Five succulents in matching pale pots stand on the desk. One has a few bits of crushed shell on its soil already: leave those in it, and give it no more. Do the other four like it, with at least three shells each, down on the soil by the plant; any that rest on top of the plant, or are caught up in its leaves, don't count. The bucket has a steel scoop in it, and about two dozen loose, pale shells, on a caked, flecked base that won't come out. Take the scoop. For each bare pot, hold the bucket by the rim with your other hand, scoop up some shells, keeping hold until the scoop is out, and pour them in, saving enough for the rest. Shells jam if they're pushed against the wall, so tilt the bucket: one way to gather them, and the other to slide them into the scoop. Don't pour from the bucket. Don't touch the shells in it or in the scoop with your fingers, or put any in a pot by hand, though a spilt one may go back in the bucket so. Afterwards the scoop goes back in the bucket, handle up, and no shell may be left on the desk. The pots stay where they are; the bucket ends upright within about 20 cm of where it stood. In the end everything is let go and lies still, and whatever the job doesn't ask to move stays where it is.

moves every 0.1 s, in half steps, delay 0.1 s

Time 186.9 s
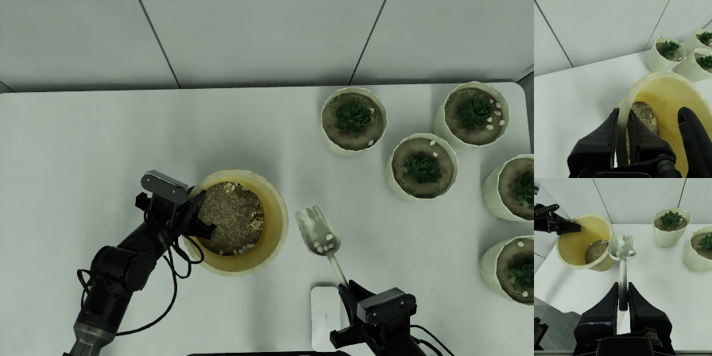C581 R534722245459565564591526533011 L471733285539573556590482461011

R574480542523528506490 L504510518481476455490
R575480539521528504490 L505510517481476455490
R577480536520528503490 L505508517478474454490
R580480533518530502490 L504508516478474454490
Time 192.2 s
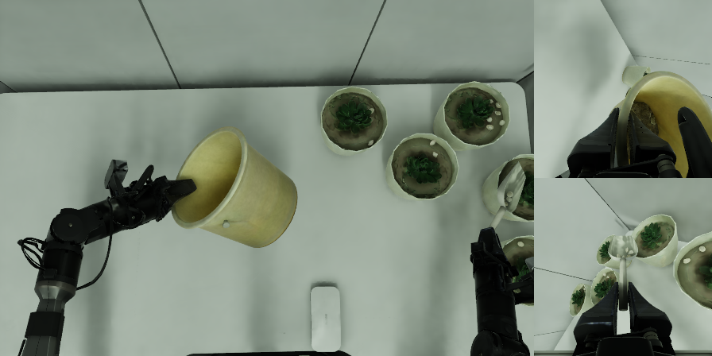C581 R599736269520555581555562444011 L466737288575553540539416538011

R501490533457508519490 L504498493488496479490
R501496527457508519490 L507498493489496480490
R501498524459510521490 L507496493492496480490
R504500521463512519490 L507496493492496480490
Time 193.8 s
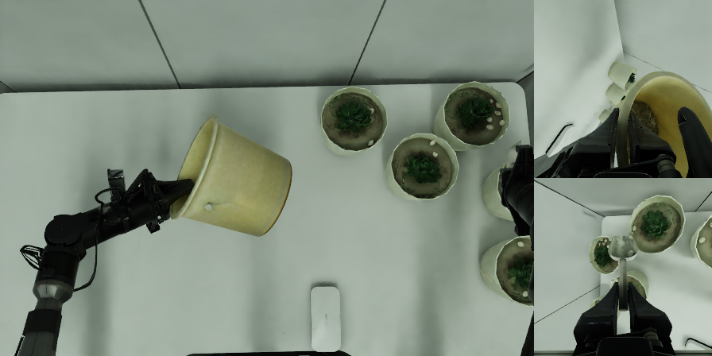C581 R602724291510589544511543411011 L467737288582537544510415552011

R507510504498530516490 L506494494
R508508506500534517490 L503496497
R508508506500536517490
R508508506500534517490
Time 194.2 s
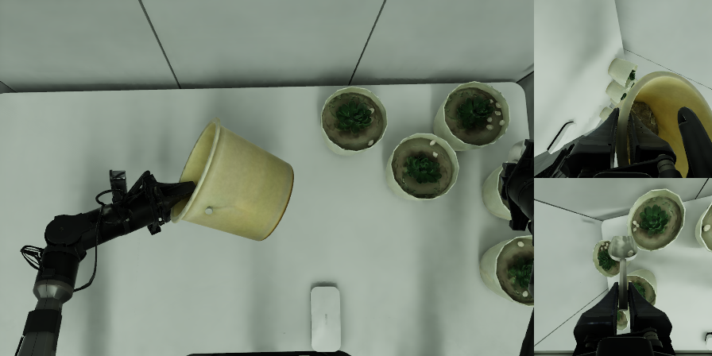C581 R603723294510588546495546412011 L468736287583536542511415551011

R510506504498532516490
R510508502498528513490
R513510499500526514490
R517510495501526516490
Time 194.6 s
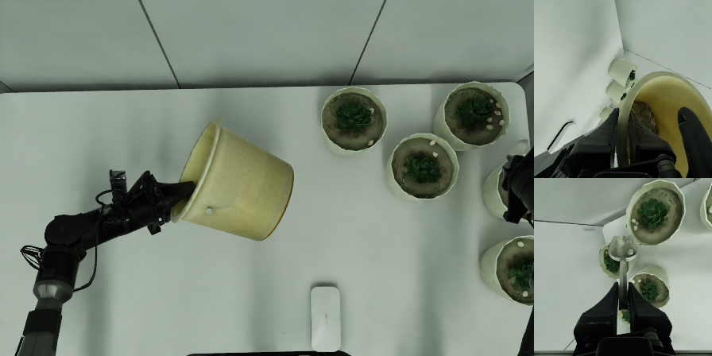C581 R604721296511587547477549416011 L468736287583536542511415551011

R517510495500522511490
R511510494499514507490
R506512494497508506490
R506512494
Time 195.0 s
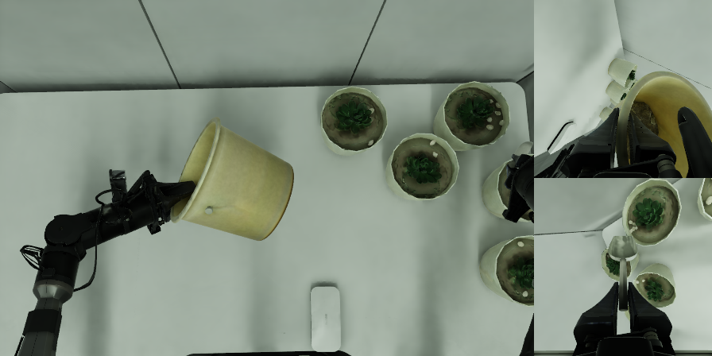C581 R605721296511587548467549419011 L468736287583536542511415551011

R504512493
R504512493
R503512494
R500512494
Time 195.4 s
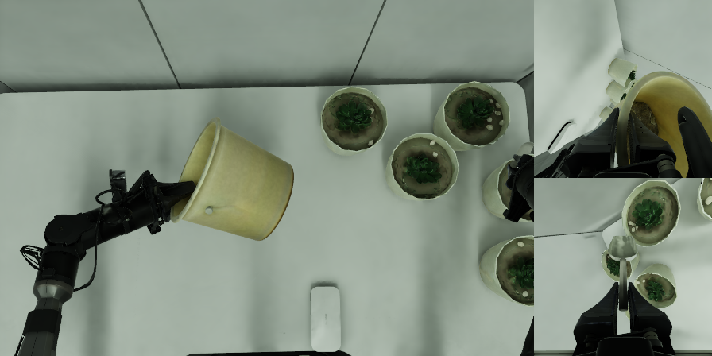C581 R606721296512587548466549420011 L468736287583536542511415551011

R499510496
R500506497
hold
hold
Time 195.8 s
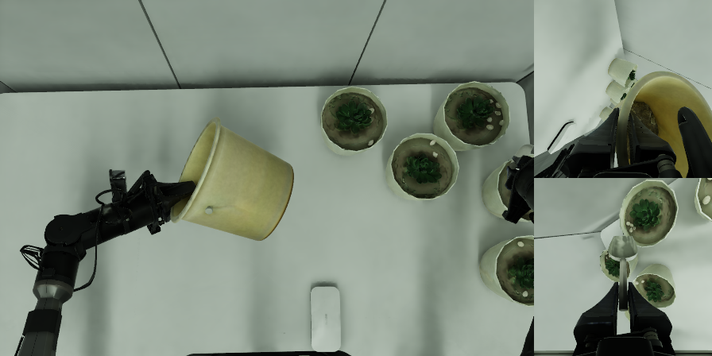C581 R606722296511588547465548420011 L468736287583536542511415551011

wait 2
R493500484500486489490 L500502500503502509490
R486500472500472480490 L499502501505504517490
R483494463503460472490 L496504501507504524490
R488482462509456469490 L494504503508504526490
R488476462510454468490 L497502503510504527490
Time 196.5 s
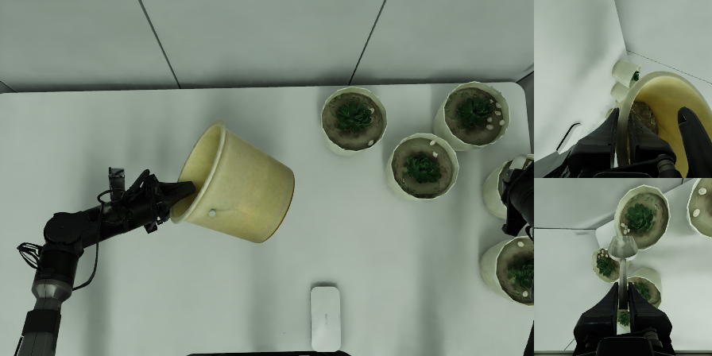C581 R604725290511588546479547414011 L467737287581542540519415549011

R486476463512454466490 L499500504512506527490
R486476463510454465490 L499500507515506530490
R488476462510456465490 L497500508518506530490
R486472463510456465490 L498500510521506533490
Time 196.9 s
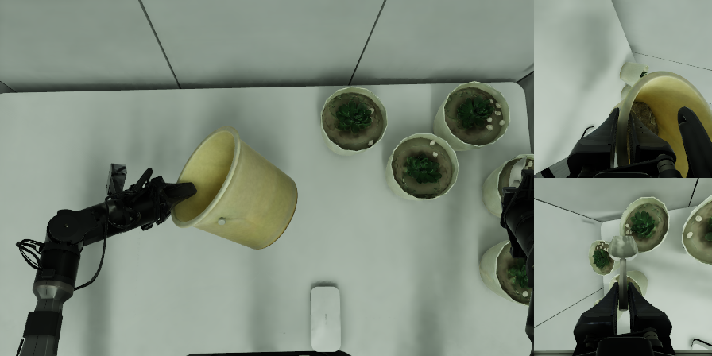C581 R603724282513585551508551414011 L467738286577551538535416542011

R486468463507456465490 L497502511525506534490
R479462467507454465490 L498500513528508534490
R472458469506454466490 L497500514529510536490
R459454473506452469490 L497498517529508533490
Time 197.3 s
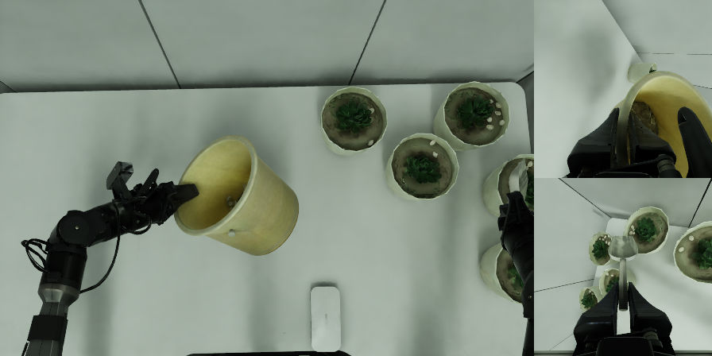C581 R600721275514582556536548420011 L467739286571560538552420531011

R451454475505452470490 L497496517529508530490
R439456475505452473490 L497496517528506526490
R435458474503452475490 L498494518529506524490
R431458472503450475490 L497492520528506523490
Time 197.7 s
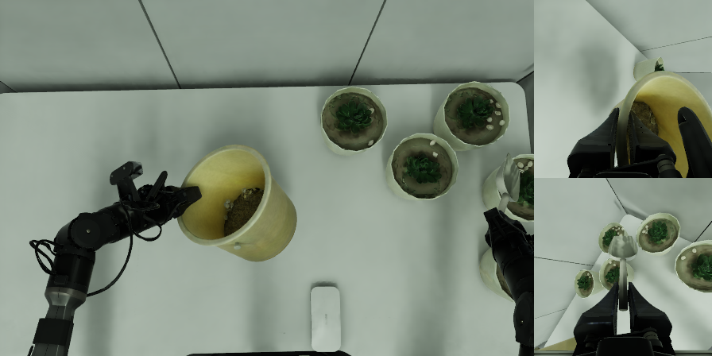C581 R593714272510579561562543434011 L468739285565565538565426516011

R430458474505450476490 L496494518528506523490
R425458475505450476490 L497496517528504523490
R425456475506450477490 L497496517528504523490
R423454475507450479490 L497498517527504522490
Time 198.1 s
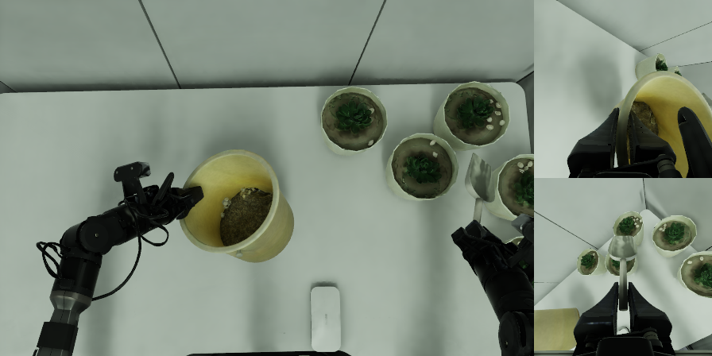C581 R581710268503578562582534454011 L469739286561568541573432503011

R424452474509450480490 L496500516527504522490
R423454472510450482490 L496500516527506522490
R421456471510450482490 L496500516528506523490
R418460471512450483490 L497500517528504523490
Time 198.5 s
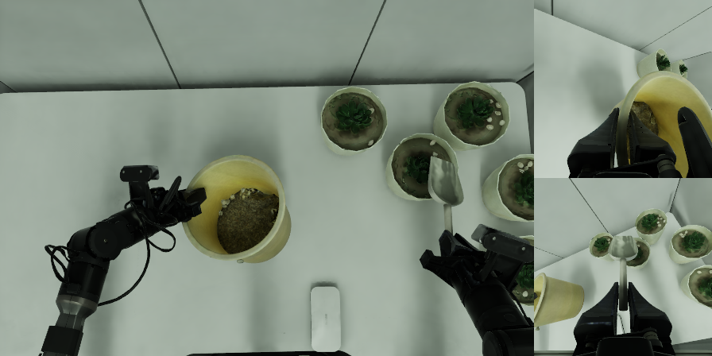C581 R569705264494578563594525479011 L470740285558569543579439492011

R417464469512450483490 L498498516529504524490
R418468468512450483490 L498498516529504524490
R417472467511450486490 L498496516531506526490
R417480467510452487490 L496496516531506526490
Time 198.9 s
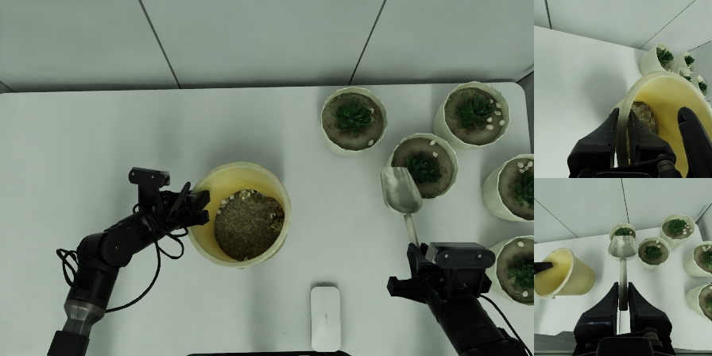C581 R555702259482577561598517507011 L472741285554571546583448481011

R417488467509454489490 L494496517531504526490
R438490474506466492490 L493494518525500520490
R438498474506466492490 L494492520525500520490
R432506471503464492490 L494490520525500520490
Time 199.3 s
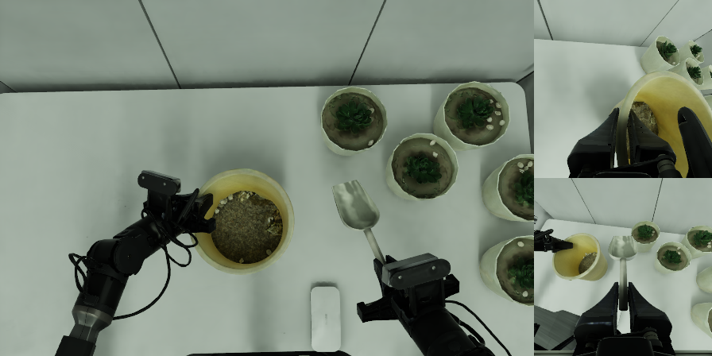C581 R543702254473577558595511530011 L473742284550572548587459472011

R438508474504466493490 L494488520525500517490
R435518471503466492490 L494488520525500517490
R431526467502464490490 L494486520528500517490
R432524471500468492490 L496486521528498517490
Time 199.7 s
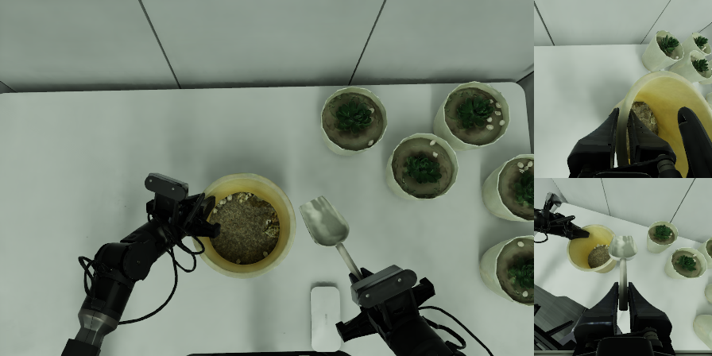C581 R533704248466579552588507547011 L474743283546574549588467467011

R435532474500468492490 L494486523527498516490
R434538472500468492490 L494484523527498516490
R434544472500468492490 L494482523528500514490
R441554494496476490490 L495480524527500513490
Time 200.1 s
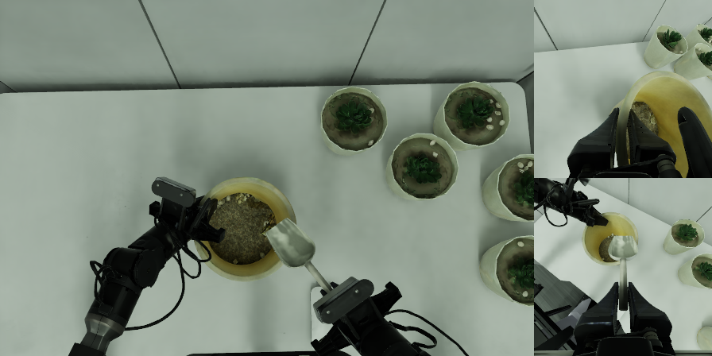C581 R523710243462582543579504561011 L475744282543575551589474463011

R449562514494486489490 L494478525525498509490
R457562522493492490490 L493476527523496506490
R456562532493494493490 L493474527521496504490
R454556536493496493490 L493474527521498504490
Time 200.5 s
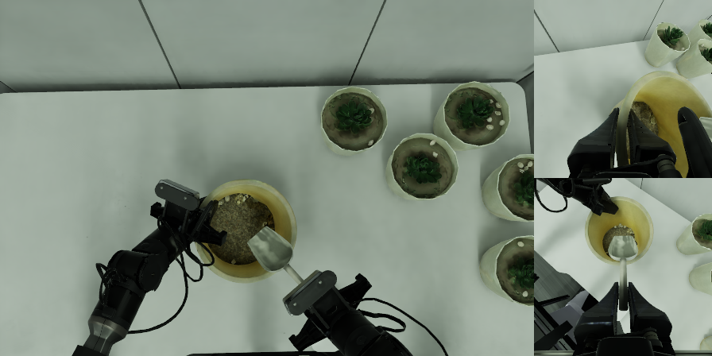C581 R516721244466587535574502567011 L475745281541575552590477462011

R454548539496496493490 L494474528521498504490
R464524529 L494476525520498503490
R467514526500498500490 L496480521517498503490
R469512525 L497486517513498502490
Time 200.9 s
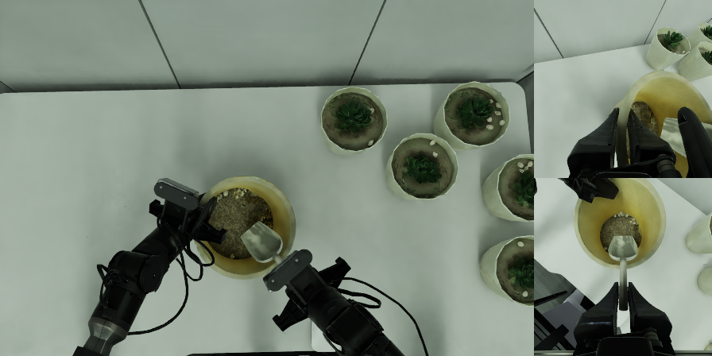C581 R512731249471591530574502567011 L475743283539573556590481461011

R470512524500498500490 L498492510508498500490
R473510521 L499498504
R476506518503498500490
R480504514
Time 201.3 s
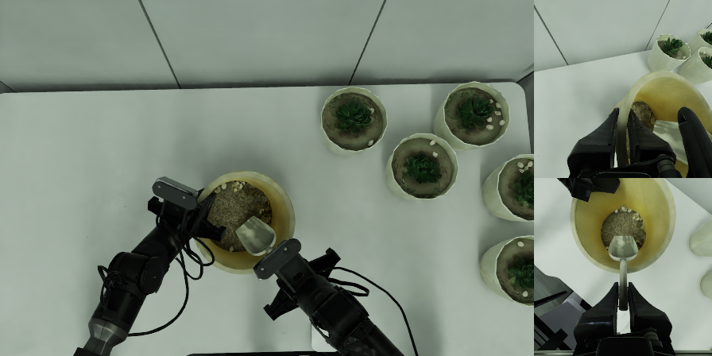C581 R509734252472592528574502567011 L474742285539570560591483461011

R480502514501498501490
R480502514
R480502514501498501490
R483500511
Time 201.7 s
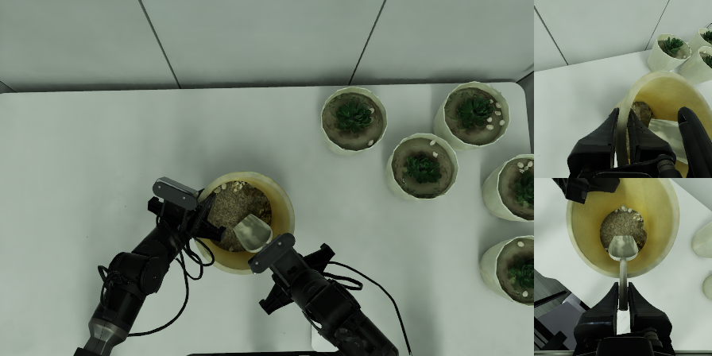C581 R507737253473593526574502567011 L474742285539570560591483461011

R486496508
R489492506
R490490504
R490490504
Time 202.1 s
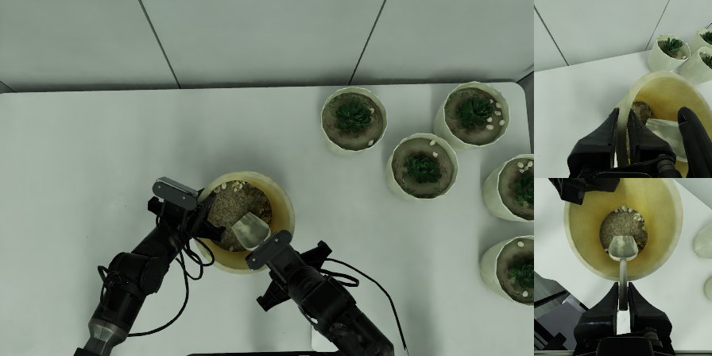C581 R506737254474593526574502567011 L474742285539570560591483461011

R491492503
R493494501
R494496500
R494496500
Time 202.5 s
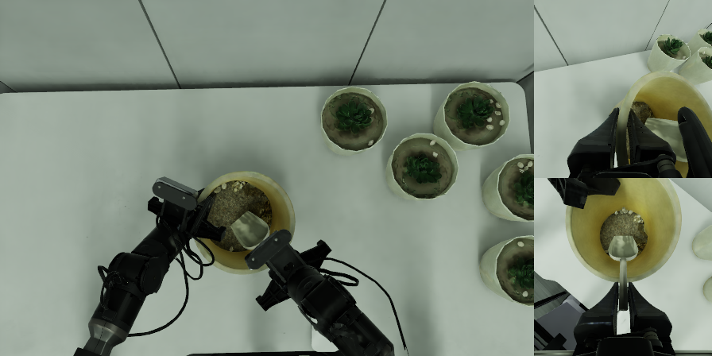C581 R506737254473593527574502567011 L474742285539570560591483461011

R496496501
R497498503
hold
hold
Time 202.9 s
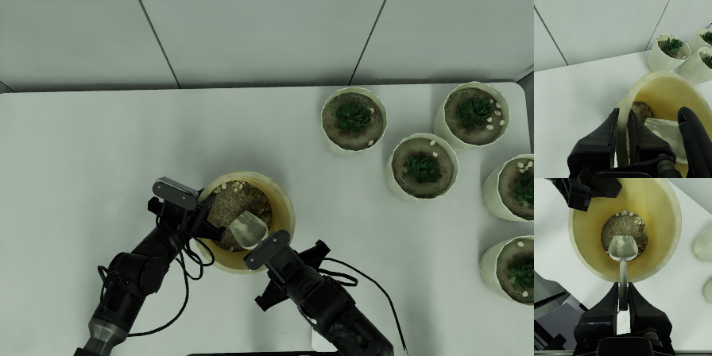C581 R505736255473592527574502568011 L474742285539570560591483461011

hold
hold
R493514518504492496490
R485528539509482494490
R485534542509482494490
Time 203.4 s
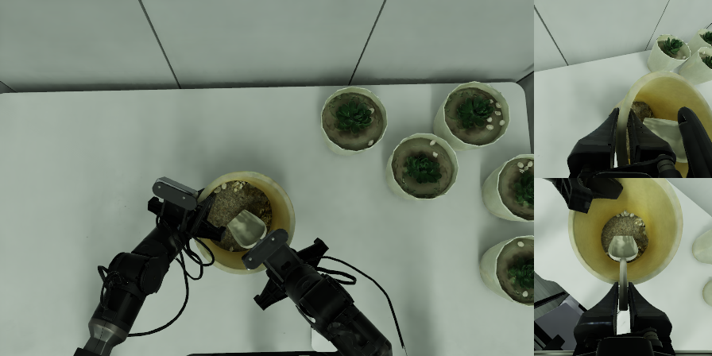C581 R504737256472592527572501570011 L474742285539570560591483461011

R488534537507486496490
R494524525506494497490
R498518518
R503516509507500504490 L504496496504500504490
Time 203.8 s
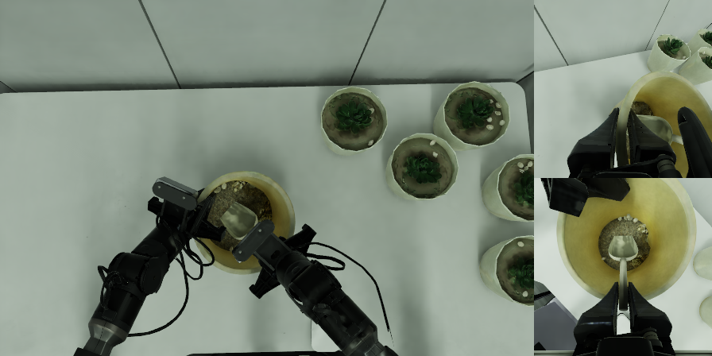C581 R501743260472592528566497575011 L474742285539570560591483461011

R507518501510500507490 L507494493507500507490
R513520496514502511490 L511490489511500511490
R516516493515502513490 L516482485515500513490
R516510493518502519490 L519470485521500516490
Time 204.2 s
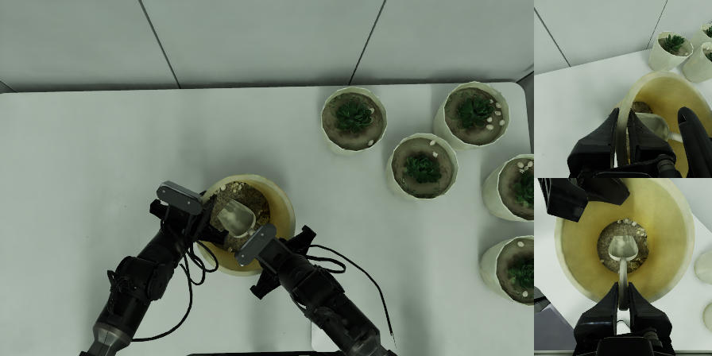C581 R501746260468589533565495576011 L475743283535570562591489460011

R514506495521504519490 L520460486522500517490
R514498497524504521490 L520448486527500519490
R511492500527504524490 L520440486529500522490
R508484500528504526490 L519430485531500523490
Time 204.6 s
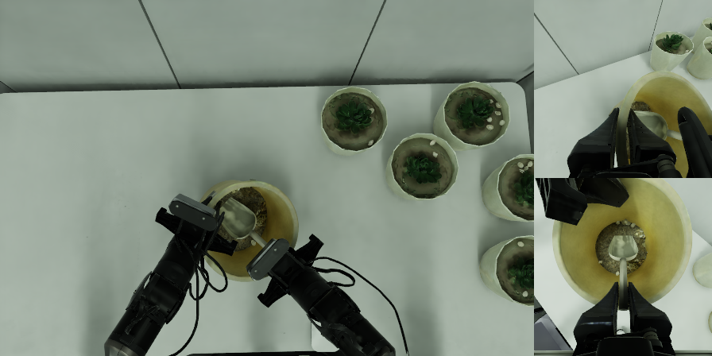C581 R502747259459580543566493575011 L477738281527567569591504460011

R506478503527502527490 L519426485531500523490
R503472506527502527490 L516420485531500523490
R501466507528502526490 L517416486532500524490
R501460510528504526490 L519410487534500526490
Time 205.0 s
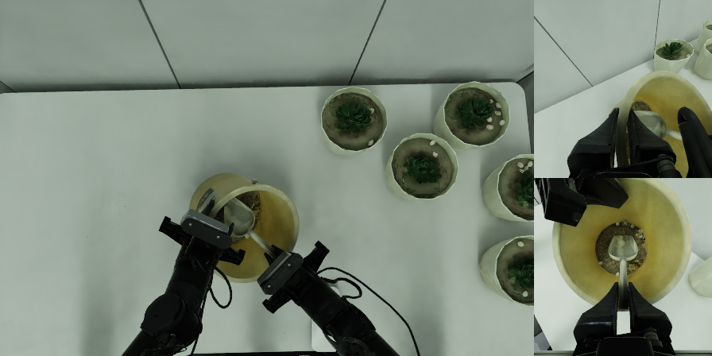C581 R502744259448566554567492574011 L479729278518559579590522462011

R500454511528504526490 L517406489534500526490
R497450511527502527490 L516402490535500527490
R494448511528502529490 L513402490535500527490
R493450510528500529490 L511404492536500529490
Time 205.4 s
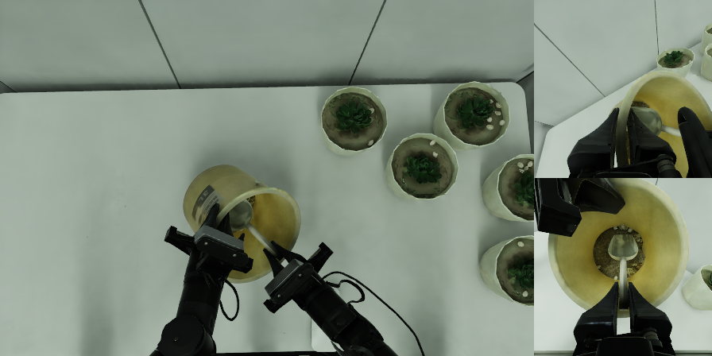C581 R502737261441549564569490572011 L482718276512549586586538466011

R496452510528500526490 L507406493536500532490
R494454511527502527490 L506408494538500533490
R493454513528502526490 L506412494539500534490
R493462513527500524490 L504422496536498534490
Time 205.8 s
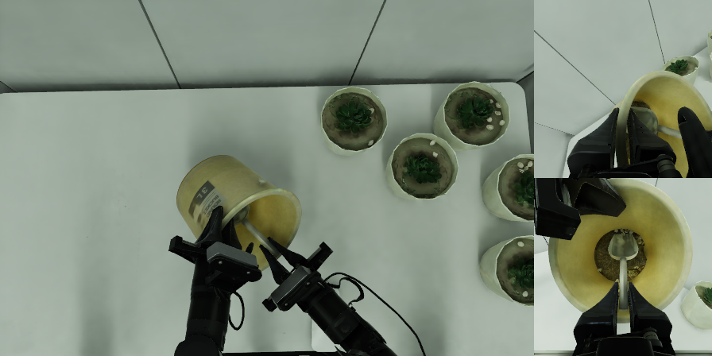C581 R500730262435531570571489570011 L484707274508538592580552472011

R493468513525500523490 L501434496535498533490
R493476510522500520490 L501446496532496530490
R494482508520500517490 L501454496529496527490
R497488506514500511490 L500466497522498523490
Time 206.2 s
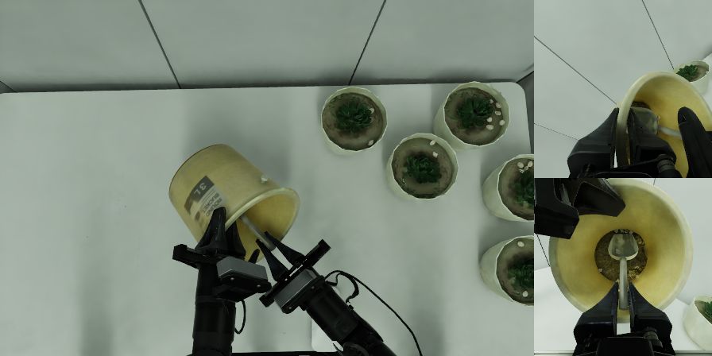C581 R498726264433514573572489568011 L485700273505526596575563479011

R499494501507500507490 L499476501517498520490
L499480501514498517490
R501496499 L499482501514498517490
R503496500 L499482501513496516490
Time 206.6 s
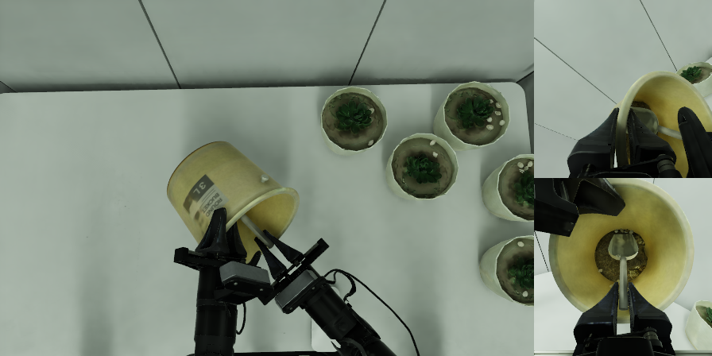C581 R498726265433509573573489568011 L485698273504523597573566481011

R503496500 L499482501511496517490
L499484501511498514490
L497488503508498511490
R501504499 L496490504506498509490
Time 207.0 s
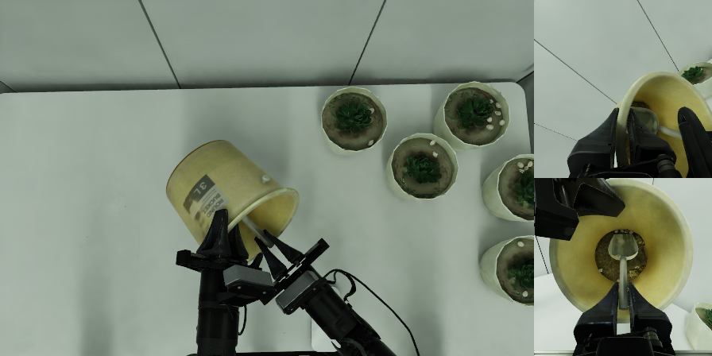C581 R498724265433506574573490568011 L486697273504520598571568483011

R501508499 L493494504504498507490
R501508499 L493496504503498506490
R501506499 L491496503
R501508499 L491496503
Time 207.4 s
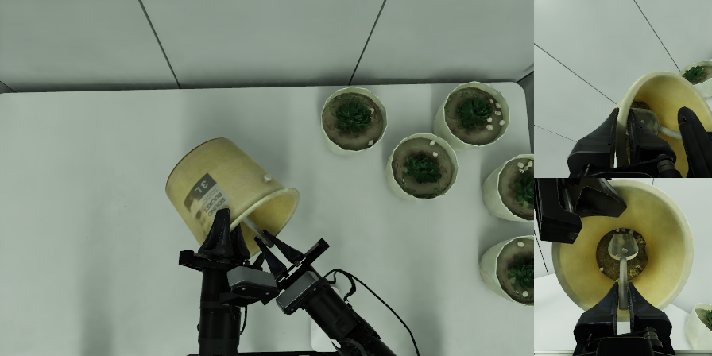C581 R498724265433506574573489568011 L487696273504519598569571484011

R501506499 L493498501
R501506499 L493498501
R501504501 L494498503
L496498501
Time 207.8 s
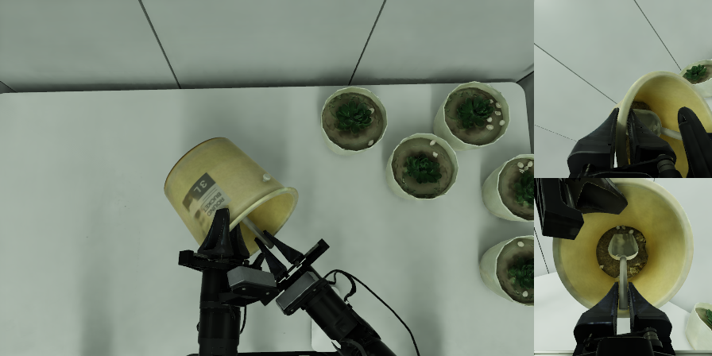C581 R498725265432507573573489568011 L486696273504518598568572484011

L496498501
hold
hold
hold
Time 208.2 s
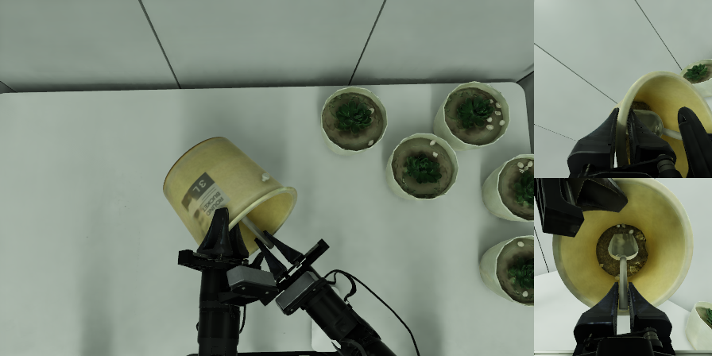C581 R498725265432508573573489568011 L486696273503518598568572484011

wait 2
R501498499503500503490
R504500496
R507504490508500509490
R509502489513500513490
R510494487521500516490 L491482508
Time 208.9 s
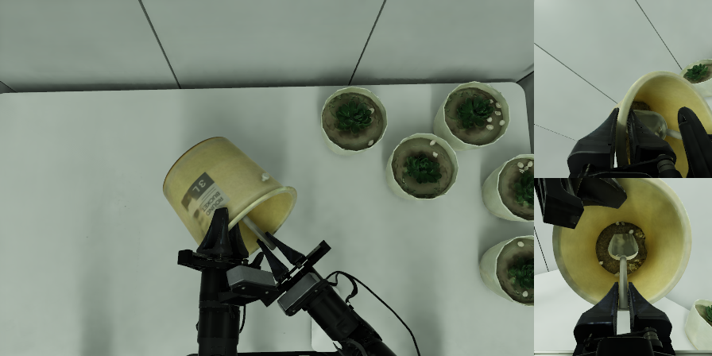C581 R499727264433507574573489568011 L486696273503518598568572484011

R513484487527502519490 L484464515
R513468496532504513490 L479448521
R511456503534504506490 L476442524
R511452511534506500490 L480444522
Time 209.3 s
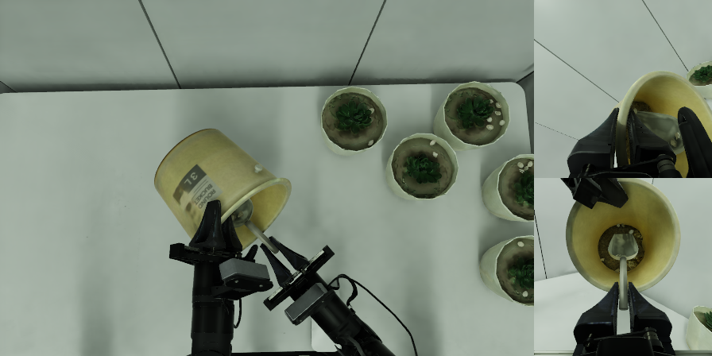C581 R501726263433493574574486566011 L483690276501518598568572486011

R513454516530510496490 L486450520
R510460513524508496490 L496464516499506499490
R510462510520506497490 L504476510499508496490
R520470495503504489490 L514502506493510490490
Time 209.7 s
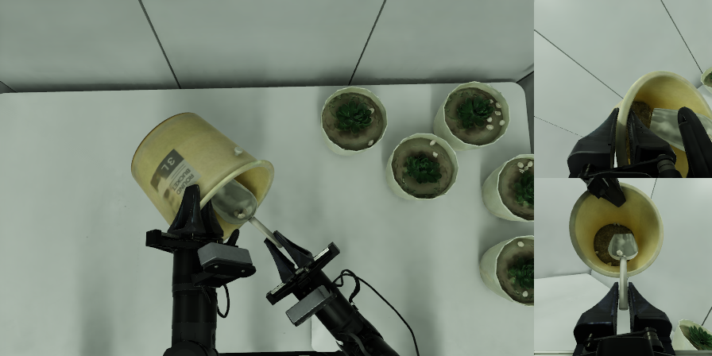C581 R502722265435486575575475561011 L477682280498518598568572488011

R531472481489504480490 L518526504487512484490
R534478469478502471490 L521542504483512480490
R534492466468502467490 L523548503482512479490
R533500468466500466490 L523552503482512479490
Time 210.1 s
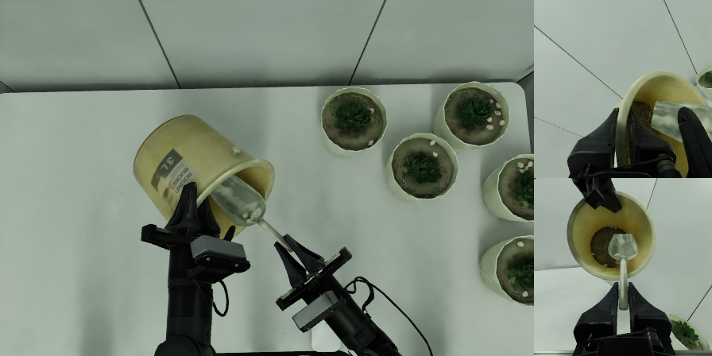C581 R507717262435498576573471561011 L476685280499524597572567484011

R530496471465500467490 L521554504480510477490
R527486473466500468490 L521556504479510473490
R526484475468500470490 L523560503478512471490
R523486478466500471490 L524564505478512471490
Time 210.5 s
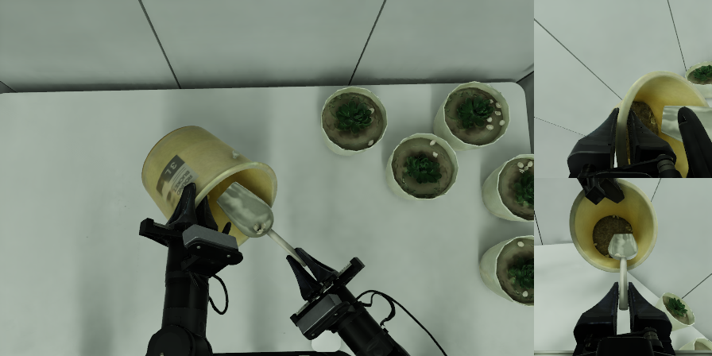C581 R512718257438527574567469568011 L475693281502534594578558478011

R521490479466500471490 L527566505478512471490
R516492479465498470490 L527566505478512469490
R513494482465498473490 L528568506476512467490
R516496482466500474490 L530580507474512462490
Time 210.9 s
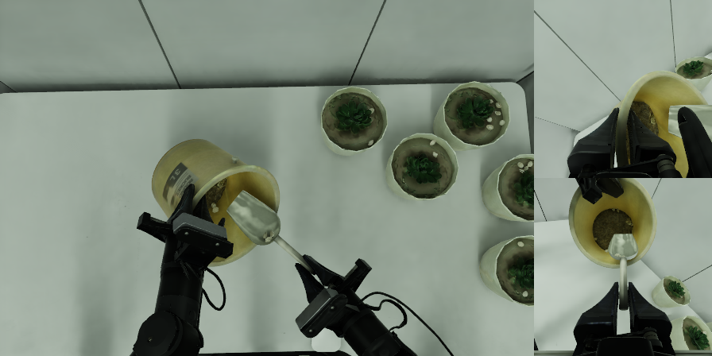C581 R515717254445552566561471574011 L473702282506546589584545471011

R516506482466500474490 L530588507471510459490
R527506471473504484490 L531594509471510456490
R539500459483508494490 L531596509469508454490
R530496468490506501490 L532566507481508460490
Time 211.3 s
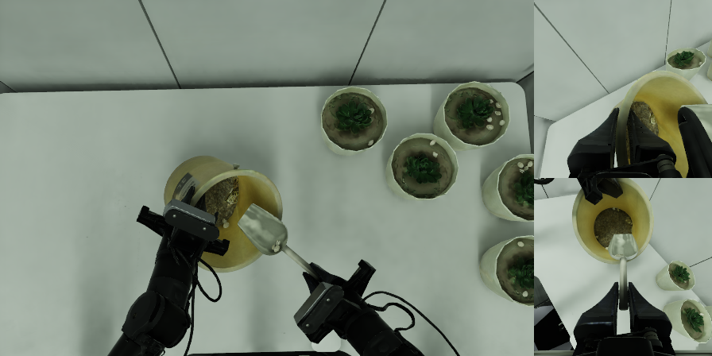C581 R519718250453569555558477578011 L472717282514559579589528464011

R543490467499510507490 L532558510482506459490
R557494461500514508490 L528558514481504455490
R570504480506522511490 L530546516481504455490
R576512504508528514490 L525536517482504459490
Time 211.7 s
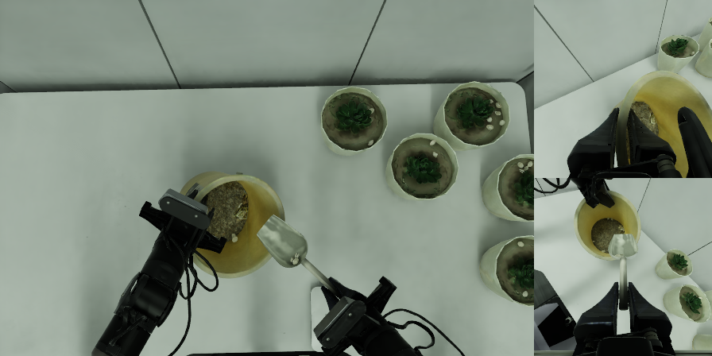C581 R527718245456569557564479574011 L472729282523569569590512458011

R565514518513526513490 L522518517489500463490
R563508528515528513490 L521506519492498466490
R566506530515530513490 L518500521492498469490
R562502529515528513490 L518498521493496470490
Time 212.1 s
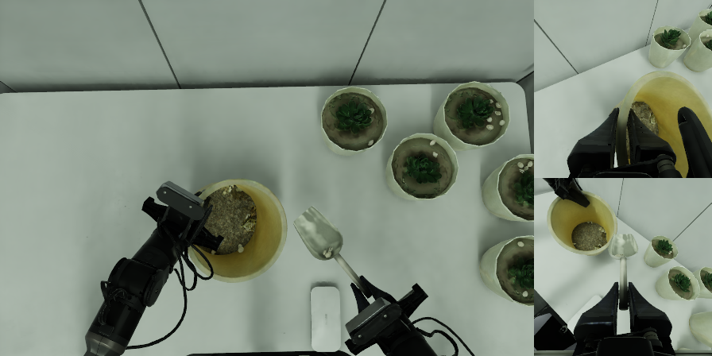C581 R540722247463565566576479562011 L473736282533573560588500452011

R565500529513528510490 L515502521490496470490
R569500530510530507490 L515508521489496469490
R570498529508530506490 L515510521488494467490
R570504526507530504490 L517512520486494469490
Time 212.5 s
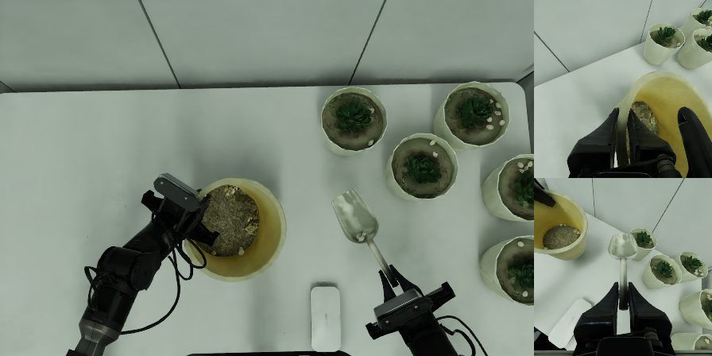C581 R552725251474561574586479547011 L473738284540575554585492448011

R573510526507530504490 L517512520485492467490
R576514526506530503490 L515512519483492469490
R576518526504530501490 L517512517483492469490
R575524525501530501490 L517512517483490469490
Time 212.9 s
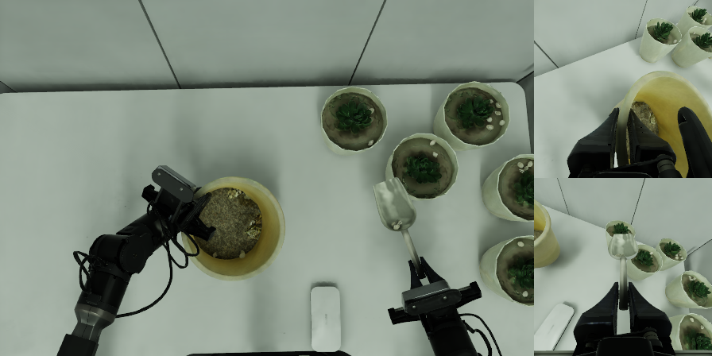C581 R565728255488560579593479530011 L472742285546576547582484446011

R572530525500528503490 L518510516483490469490
R552522519500520503490 L518506513486488472490
R544518516500516500490 L518504513486488472490
R537514515500514500490 L518502513488488473490
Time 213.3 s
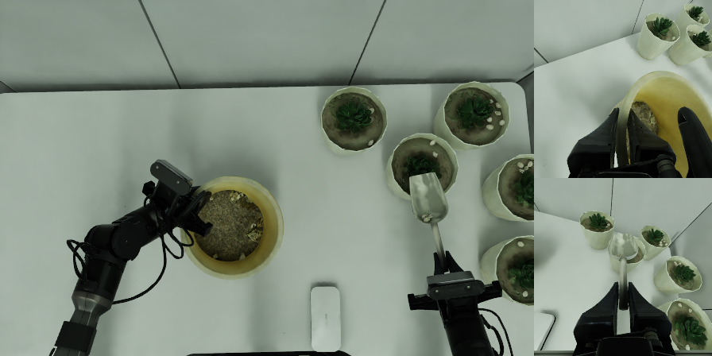C581 R577733258499562579597480517011 L472745286550576541580477445011

R537514515500512500490 L518500513488486473490
R532512513500512500490 L518500510488486473490
R527508510500508500490 L520498509488486476490
R520506509501508501490 L520498509488486476490
